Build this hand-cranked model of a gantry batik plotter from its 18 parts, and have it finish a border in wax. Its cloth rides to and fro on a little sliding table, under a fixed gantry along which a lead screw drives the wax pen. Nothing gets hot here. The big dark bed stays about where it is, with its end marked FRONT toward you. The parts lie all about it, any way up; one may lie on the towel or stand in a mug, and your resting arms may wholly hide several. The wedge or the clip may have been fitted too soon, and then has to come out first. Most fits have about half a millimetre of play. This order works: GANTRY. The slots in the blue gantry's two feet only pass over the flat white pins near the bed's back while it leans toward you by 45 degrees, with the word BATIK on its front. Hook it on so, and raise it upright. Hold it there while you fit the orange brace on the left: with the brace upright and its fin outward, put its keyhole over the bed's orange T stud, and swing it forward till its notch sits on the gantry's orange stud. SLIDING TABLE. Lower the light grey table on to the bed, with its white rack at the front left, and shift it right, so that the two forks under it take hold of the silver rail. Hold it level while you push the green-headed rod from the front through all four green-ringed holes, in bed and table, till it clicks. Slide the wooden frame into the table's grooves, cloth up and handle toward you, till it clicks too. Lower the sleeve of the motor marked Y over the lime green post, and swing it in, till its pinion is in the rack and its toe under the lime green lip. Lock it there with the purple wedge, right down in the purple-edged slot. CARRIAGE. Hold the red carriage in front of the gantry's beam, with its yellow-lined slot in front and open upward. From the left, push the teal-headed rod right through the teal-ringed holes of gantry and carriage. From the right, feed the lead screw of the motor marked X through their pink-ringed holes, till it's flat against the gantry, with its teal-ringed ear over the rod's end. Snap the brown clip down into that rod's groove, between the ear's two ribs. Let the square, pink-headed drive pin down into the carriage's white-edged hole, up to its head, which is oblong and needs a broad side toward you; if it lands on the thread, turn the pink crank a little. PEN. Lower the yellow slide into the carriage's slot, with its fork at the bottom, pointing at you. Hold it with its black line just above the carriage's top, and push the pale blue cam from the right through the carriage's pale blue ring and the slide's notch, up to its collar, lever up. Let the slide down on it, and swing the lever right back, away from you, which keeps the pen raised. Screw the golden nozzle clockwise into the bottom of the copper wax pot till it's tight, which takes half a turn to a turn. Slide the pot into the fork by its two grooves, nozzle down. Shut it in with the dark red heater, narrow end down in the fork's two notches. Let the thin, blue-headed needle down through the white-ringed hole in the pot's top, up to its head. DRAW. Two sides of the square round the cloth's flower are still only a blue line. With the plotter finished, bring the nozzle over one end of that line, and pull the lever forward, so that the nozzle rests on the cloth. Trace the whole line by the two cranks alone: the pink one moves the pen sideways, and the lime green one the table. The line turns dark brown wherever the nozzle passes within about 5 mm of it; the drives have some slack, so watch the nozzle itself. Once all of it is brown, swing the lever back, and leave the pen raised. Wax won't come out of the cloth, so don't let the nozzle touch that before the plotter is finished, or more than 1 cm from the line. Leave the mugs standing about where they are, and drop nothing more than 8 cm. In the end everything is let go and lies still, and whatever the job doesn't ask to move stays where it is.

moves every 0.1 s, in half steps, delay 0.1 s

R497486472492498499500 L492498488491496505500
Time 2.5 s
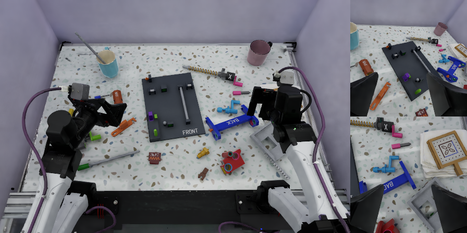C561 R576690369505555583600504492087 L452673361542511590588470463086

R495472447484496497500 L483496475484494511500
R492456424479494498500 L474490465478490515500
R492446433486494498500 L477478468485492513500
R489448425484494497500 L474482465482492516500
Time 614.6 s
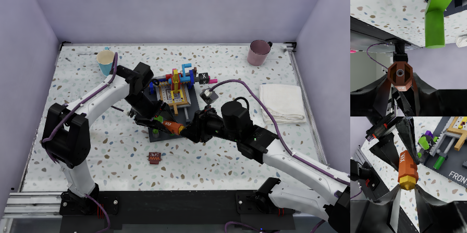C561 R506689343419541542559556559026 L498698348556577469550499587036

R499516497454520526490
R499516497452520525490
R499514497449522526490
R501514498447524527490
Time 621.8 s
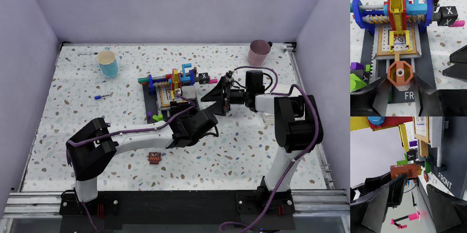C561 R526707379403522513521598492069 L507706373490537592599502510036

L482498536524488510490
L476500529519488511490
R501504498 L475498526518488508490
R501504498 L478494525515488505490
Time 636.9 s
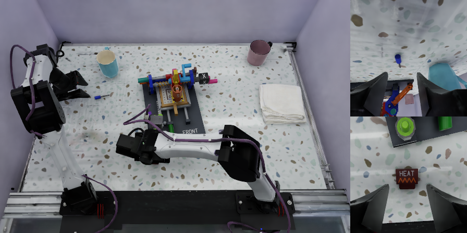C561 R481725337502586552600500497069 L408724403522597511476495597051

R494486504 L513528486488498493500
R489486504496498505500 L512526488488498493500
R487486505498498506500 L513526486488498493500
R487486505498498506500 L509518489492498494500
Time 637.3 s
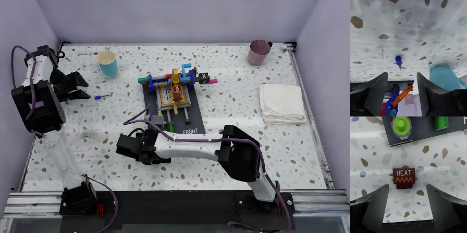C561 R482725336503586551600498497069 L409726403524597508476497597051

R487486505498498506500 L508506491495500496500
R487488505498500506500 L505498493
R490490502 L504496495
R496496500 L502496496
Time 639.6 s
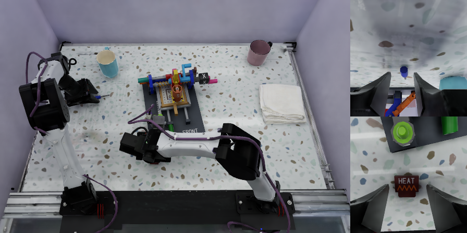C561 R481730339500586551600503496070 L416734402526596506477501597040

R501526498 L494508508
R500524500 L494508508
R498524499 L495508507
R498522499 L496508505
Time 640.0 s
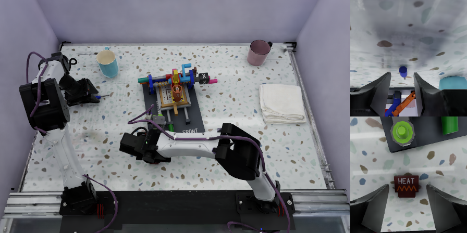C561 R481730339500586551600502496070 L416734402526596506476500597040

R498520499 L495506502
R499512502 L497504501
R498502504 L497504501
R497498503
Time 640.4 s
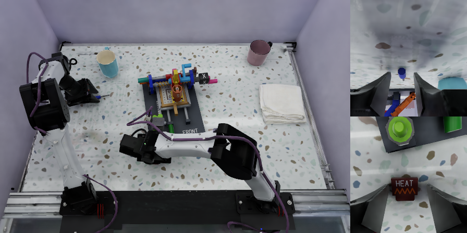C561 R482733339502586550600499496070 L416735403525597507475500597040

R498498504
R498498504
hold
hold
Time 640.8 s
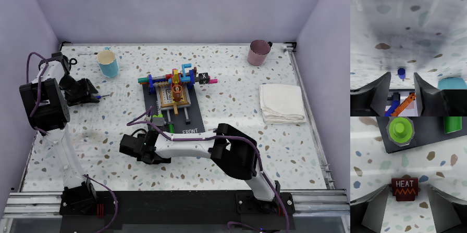C561 R481733339502586551600500496070 L416735403524597507475499597040

hold
hold
hold
hold
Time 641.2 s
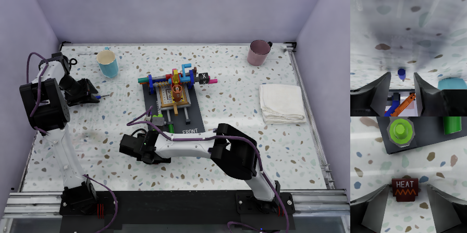C561 R481733339502586551600500496070 L416735403524597506475500597040

hold
hold
hold
R500500500499500502460 L500498500499500497460
R500500500499500502460 L500498500499500497460
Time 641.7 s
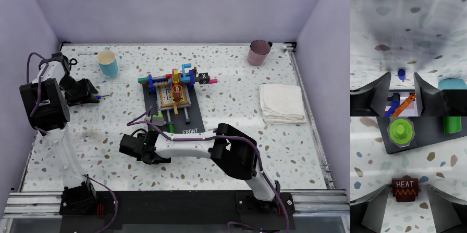C561 R481733339502586551600500496052 L416735403525597506475500597019

R500500500497500501460 L500498500499500497474
R503500499498500499460 L499496502500500500489
R502500496498498499460 L499496502500500500489
R502500496498498499460 L499496502500500500489
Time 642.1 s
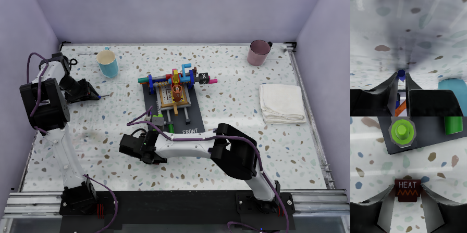C561 R481733339502586551600500496046 L416736403525597506475500597012

hold
hold
hold
hold
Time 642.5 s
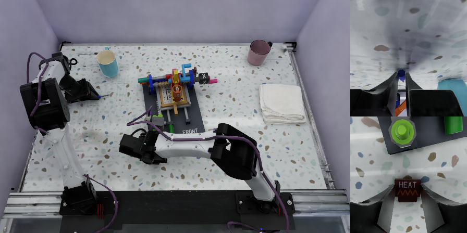C561 R481733339502586551600500496046 L416735403525597506475500597012

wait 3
R506464502502508505490
R511430509506518507490
R539436506504528506490
R564446504505538504490
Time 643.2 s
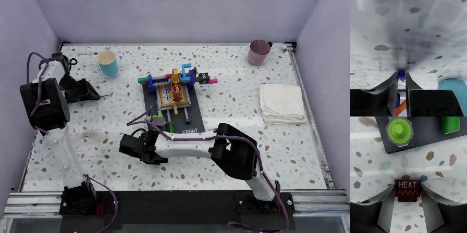C561 R483729339503586551600501492046 L416735403525597506475500597012

R573464503506536502490
R590484504503542497490
R598494506504548495490
R602496505503554497490
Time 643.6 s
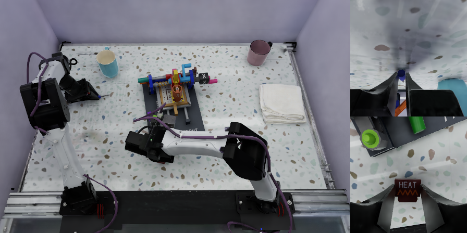C561 R491728338511587549597501477046 L416735403525597506475500597012

R605490504504556500490
R597486507506554502490
R586486507505550504490
R563490506506536502490
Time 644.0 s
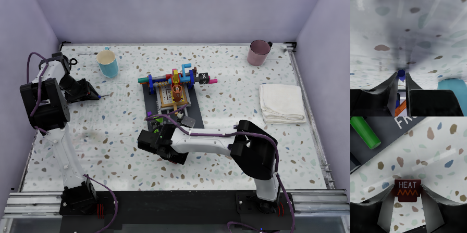C561 R504728339521587545589501455046 L416735403525597506475500597012

R545506502504526500490
R529518499503516499490
R524526500502512496490
R516526503501510498490
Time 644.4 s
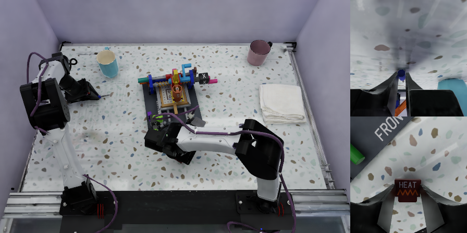C561 R509729339525586543585501448046 L416735403525597506475500597012

R512524503503508499490
R514528502501508498490
R518530499500506496490
R518528499501506494490
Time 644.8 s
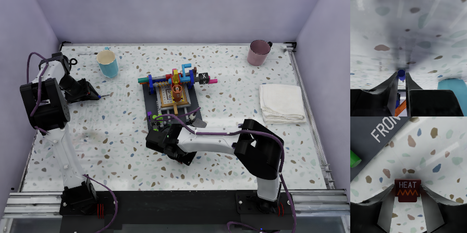C561 R509731339525587544585503447046 L416735403525597506475500597012

R513518501501504494490
R509510504501502494490
R509506504501502494490
R509506504
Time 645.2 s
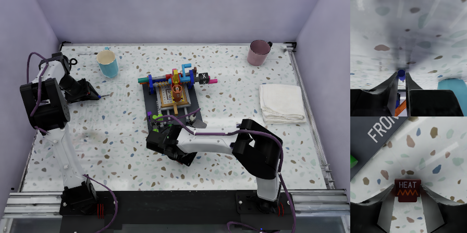C561 R509732339525586543585502447046 L416735403525597506475500597012

R509506504
R509506504
R509506504
R509506504
R507504503
R507500503
R506498502
R506498502
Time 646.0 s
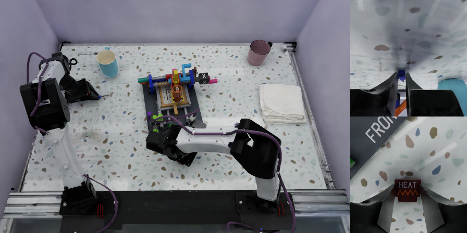C561 R510733339526586543584501446046 L416735403525597506475500597012

R506498502
R503498503
hold
hold
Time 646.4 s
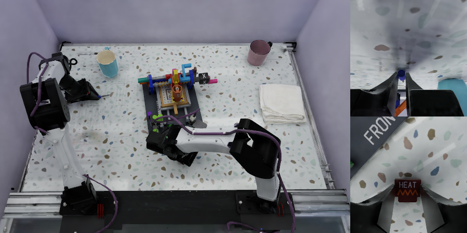C561 R511733340528586543584500446046 L416735403525597506475500597012

hold
hold
R498498499501500503521
R498498499499500502521
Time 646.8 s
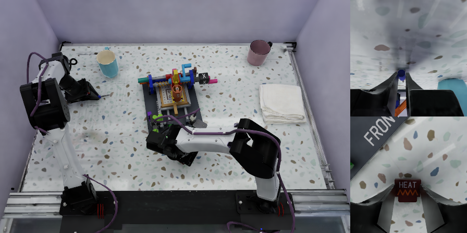C561 R511733340528586543584500446046 L416735403525597506475500597012

R498500499499500502521
hold
hold
hold
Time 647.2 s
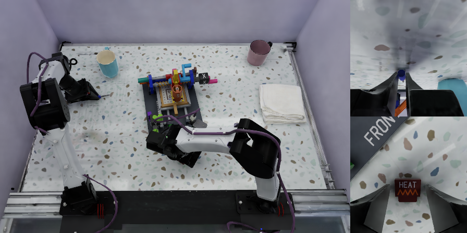C561 R511733340528586542584500446066 L416735403525597506475500597012

hold
R495502491495498502500
R492506483489494504500
R492496483477494514500
R493486482465494526500
R491478485455494533500
R490476483453494538500
R486482477451490538500
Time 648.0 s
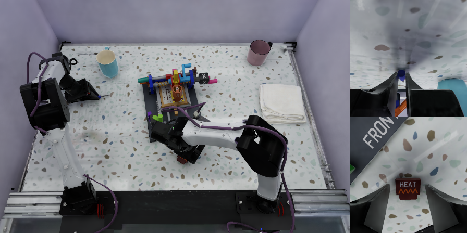C561 R511730341519594529583501444066 L416735403525597506475500597012

R485492469448488539500
R487504466445488535500
R487512466445488537500
R484512467446488538500
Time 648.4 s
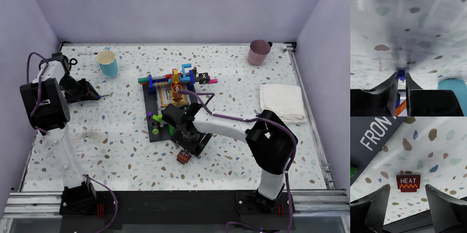C561 R511730341504600508582501443066 L416735403525597506475500597012

R484514467446488540500
R485520474452490536500
R487524479458492532500
R487522484466494527500
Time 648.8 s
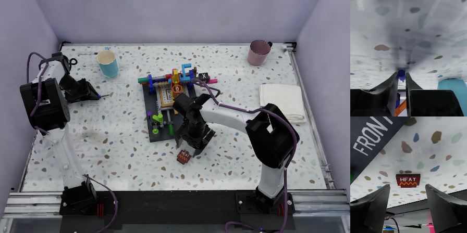C561 R512732342490599487581501442066 L416735403525597506475500597012

R487520479476494520500
R489520476483494514500
R490520472486494511500
R494520473488494508500
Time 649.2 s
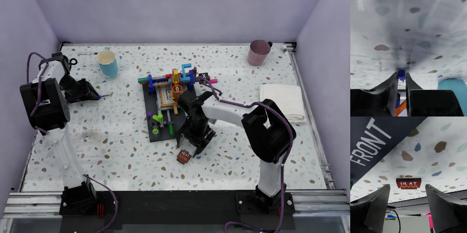C561 R512733342486597482582501442066 L416735403525597506475500597012

R492514479489494506500
R489506484491496507500
R489504484492496508500
R489500486492496508500
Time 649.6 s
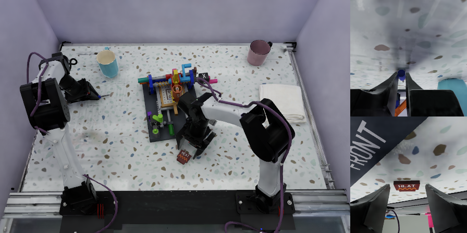C561 R512735341486597481582500443066 L416735403525597506475500597012

R489500486492496508500
R489500486492496508500
R489500486492496508500
R487500485492496508500
R489502486492496508500
R491502490496498505500
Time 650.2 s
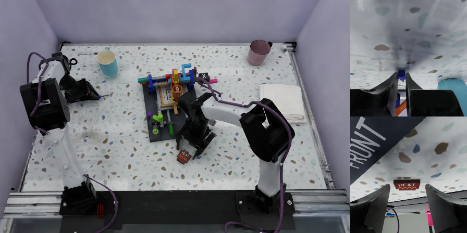C561 R511735340484596478582501443066 L416735403525597506475500597012

R495502496
hold
hold
hold
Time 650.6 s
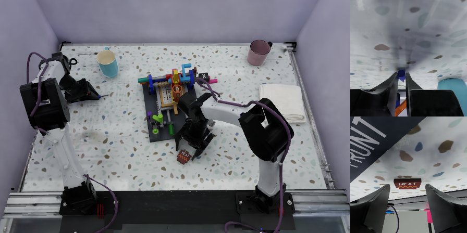C561 R510735340483596477582501443066 L416735403525597506475500597012

hold
hold
R503502497
R504506495
R504510495
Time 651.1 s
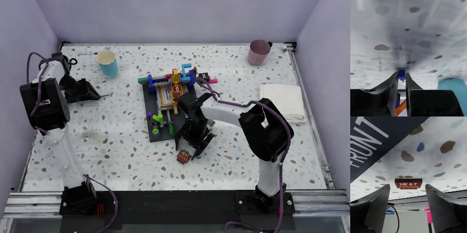C561 R510735340483596478582502443066 L416735403525597506475500597012

R504510495498500499500
R501510498
R500504500
R499502502
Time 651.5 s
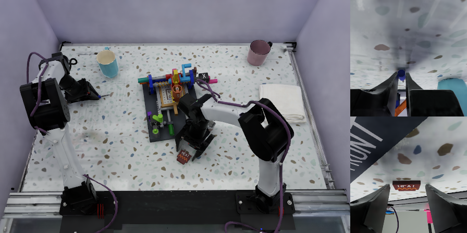C561 R511736339483596477582501443066 L416735403525597506475500597012

hold
hold
hold
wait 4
R500500504
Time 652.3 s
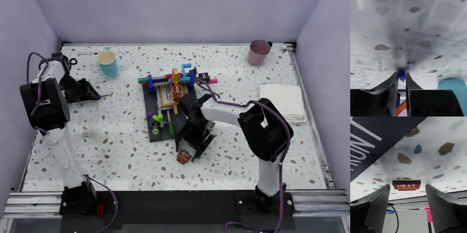C561 R511736339483596476582501443066 L416735403525597506475500597012

R500500504
hold
hold
hold
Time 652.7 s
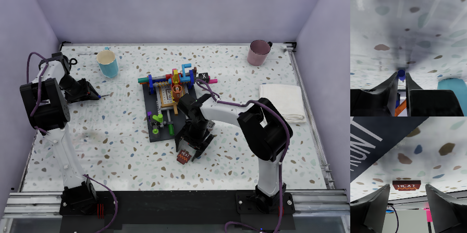C561 R510736339483595476583501444066 L416735403525597506475500597012

R499500502503500499460
R499500502502500501460
R498500504503500499460
R500500504502502501460
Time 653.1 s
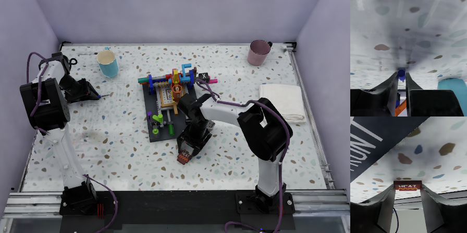C561 R510736339483595476583501444046 L416735403525597506475500597012

R499500502503500499460
R501500503503500499460
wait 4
R501470507504500500490
R502440510510498498490
R502432510510496498490
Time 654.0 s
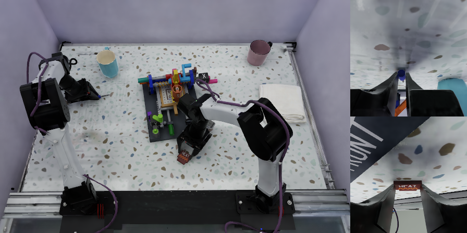C561 R511735340484596478583500444046 L416735403525597506475500597012

R498422514520492498490
R498422514530486496490
R496428520538482493490
R493432525545480491490
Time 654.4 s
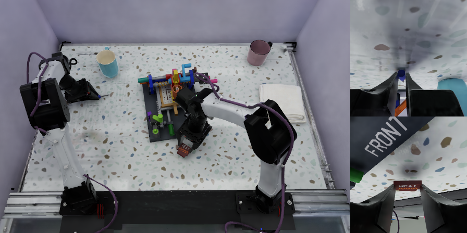C561 R510727345488599492585506447046 L416735403525597506475500597012

R494434534547480492490 L501500492496500498490
R494436539552480492490 L504500486493500497490
R491436540548480495490 L502472496500502500490
R489438541545482496490 L498444510508502501490
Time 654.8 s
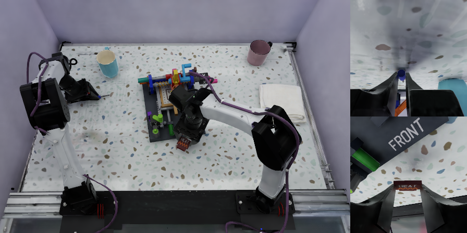C561 R510722350495599513590510457046 L416735402525597505475502597012

R487440540542484499490 L494420524515504505490
R487444540547482497490 L520424509523516497490
R490444539550480496490 L548442486526528490490
R488440543555478494490 L572464459526536481490
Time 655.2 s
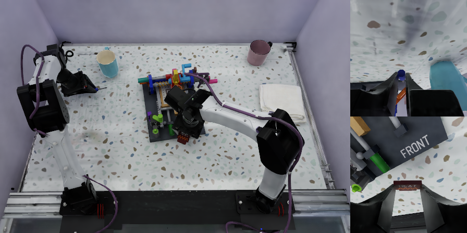C561 R508717355498595532593513467046 L416723405524596515479490597012

R492440544555478494490 L587478455527542479490
R493442545556478492490 L588478462531542479490
R493442545557478490490 L585474470537542479490
R489436545559478491490 L584470471540542478490
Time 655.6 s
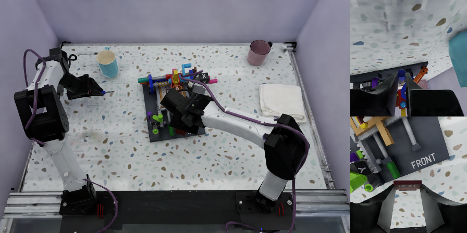C561 R507711361498585553597515480046 L428718396536591519495481598012

R488430547558480492490 L583468471540542478490
R487426549560480493490 L584468473540542478490
R485424550559480495490 L584470471540542478490
R486424548559480495490 L585470470540542478490
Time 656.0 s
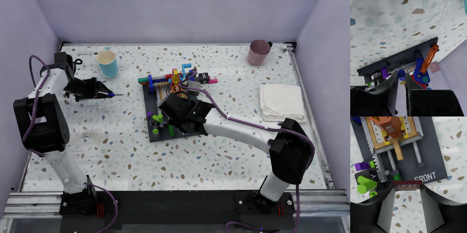C561 R506705367497569572599512493046 L439712391547584527509465593012

R483422545559480495490 L584468467540542478490
R484422541558482497490 L584466467541542476490
R483422539555482498490 L582466466541542476490
R489422541553484499490 L582468466541542476490
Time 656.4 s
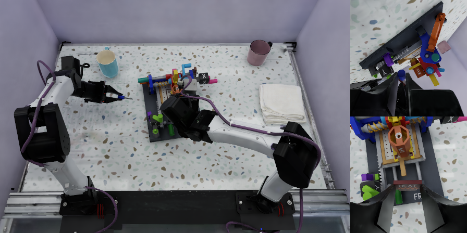C561 R505701372493551585600506504046 L451706385559574531522449583012

R494420543552486501490 L582468466539542476490
R494436539546488498490 L582466466539544476490
R494450534540488498490 L581466465539542476490
R491458525530490502490 L559476475530532480490
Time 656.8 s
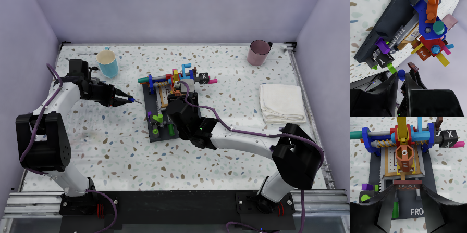C561 R504697376489535593599499512046 L462701379571564530531434568012

R493476525521492502490 L552480477528528482490
R493494525512494503490 L547482481527526483490
R496508524508494501490 L549484478525526483490
R495514517504492500490 L541488481522522485490
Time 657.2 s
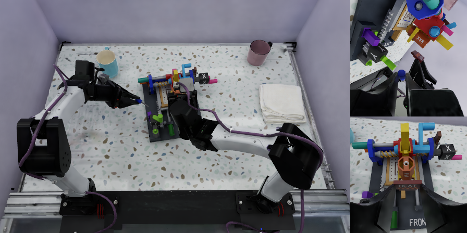C561 R504696379488529595599498513046 L469697376578556528533425557012

R492508514504492502490 L533494484516520487490
R487498514502492505490 L528500486511518490490
R487494516504492506490 L529506484508516491490
R485494515502492505490 L530508482507516490490
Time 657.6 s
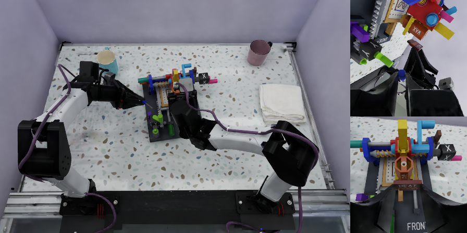C561 R505698381489529595599496513046 L473695374581552526534421551012

R483490514503492508490 L527510483507514490490
R483488514503492508490 L524508484507514490490
R482484516505494509490 L523506486507514490490
R480480515505494509490 L520504489506512492490
